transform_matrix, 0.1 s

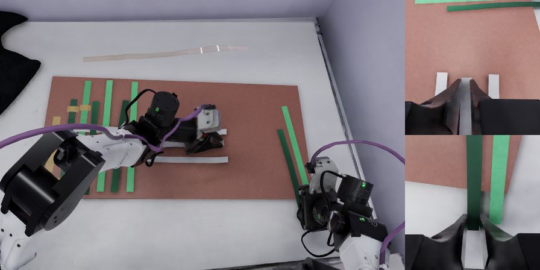R 166 -345 19, 46 6 -88, 12 -99 -1, 15. L 345 -144 40, 0 -96 -27, -100 0 3, 14. Camera 18 -1 847, 39 -12 -91, -4 -99 11
right matrix: 0.879 0.115 0.462 0.166 0.100 -0.993 0.058 -0.345 0.466 -0.005 -0.885 0.019; gripper: 0.015
left matrix: 0.030 -1.000 -0.003 0.345 -0.267 -0.005 -0.964 -0.144 0.963 0.030 -0.267 0.040; gripper: 0.014

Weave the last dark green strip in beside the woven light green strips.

right gripper: 0.009
left matrix: 0.014 -1.000 -0.021 0.343 -0.085 0.020 -0.996 -0.137 0.996 0.016 -0.084 0.078; gripper: 0.000
